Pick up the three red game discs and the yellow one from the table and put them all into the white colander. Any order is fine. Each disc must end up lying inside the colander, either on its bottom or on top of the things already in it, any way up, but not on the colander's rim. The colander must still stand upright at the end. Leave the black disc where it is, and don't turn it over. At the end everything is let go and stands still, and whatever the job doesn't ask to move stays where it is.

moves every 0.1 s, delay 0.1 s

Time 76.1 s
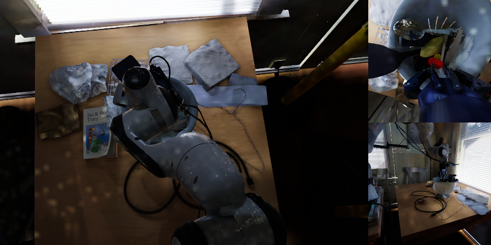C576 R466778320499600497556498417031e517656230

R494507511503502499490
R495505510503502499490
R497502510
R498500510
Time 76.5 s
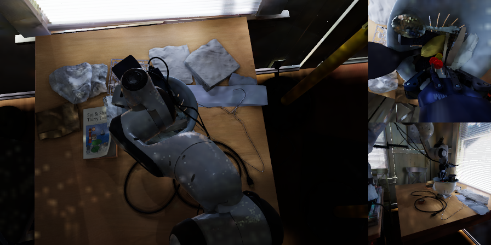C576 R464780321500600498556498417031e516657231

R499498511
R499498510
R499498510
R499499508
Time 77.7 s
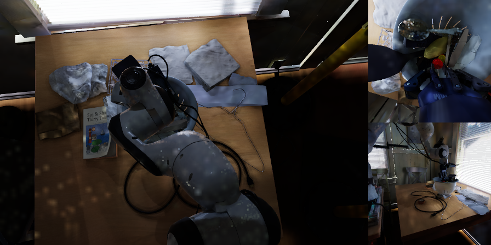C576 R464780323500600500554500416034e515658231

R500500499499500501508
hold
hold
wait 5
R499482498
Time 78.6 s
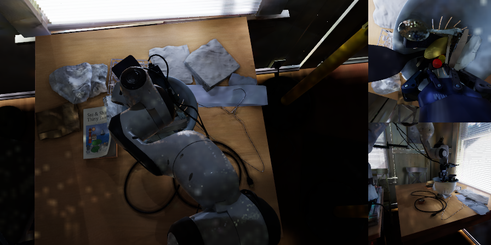C576 R464780324500600500554500416046e515658231

R499464498
R499448497
R501437495
R503432492
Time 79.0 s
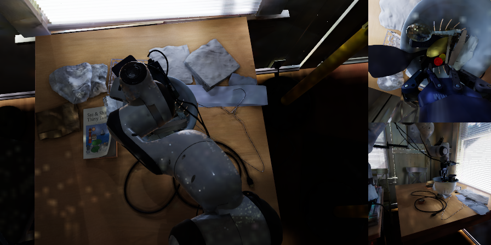C576 R463773325498600500554501416046e516656230

R503433491
R504452490
R504472490
R503489490
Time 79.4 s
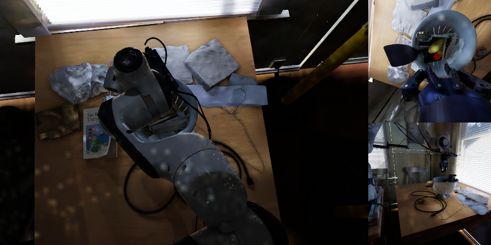C576 R463756326499600501554501416046e516650225

R503497490
R502499490
R502498492
R502497493
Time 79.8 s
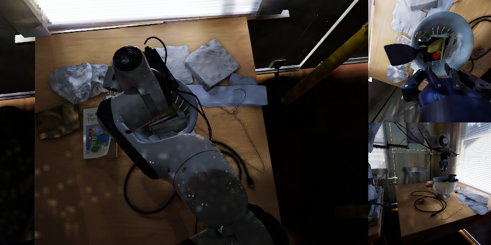C576 R464755325499600500554500416046e516649224

R502496495
R502496496
R501497497
R501498499
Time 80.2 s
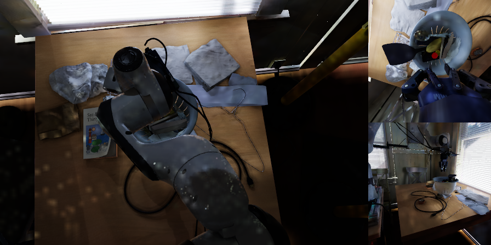C576 R464754323499600499554500416046e516648223

R500500500
hold
hold
hold
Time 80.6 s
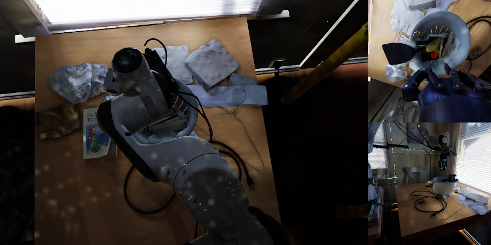C576 R464754323500600499554499416046e516647223

hold
hold
hold
hold
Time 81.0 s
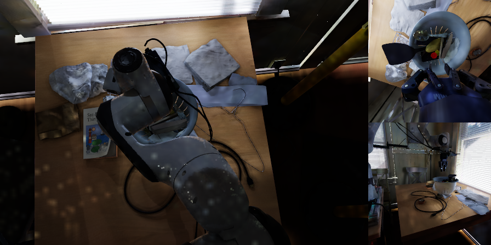C576 R464754323500600499554499416046e516647223

hold
hold
hold
hold
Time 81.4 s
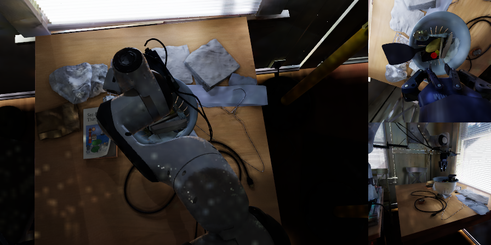C576 R464754323500600499554499416046e516647223

hold
hold
hold
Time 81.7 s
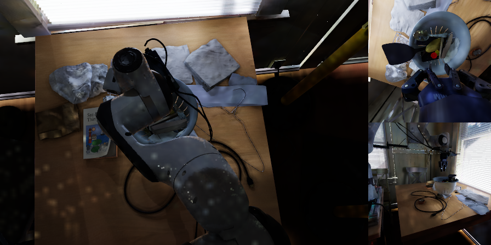C576 R464754323500600499554499416046e516647223

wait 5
R499500502
R499500502
R499500502
done
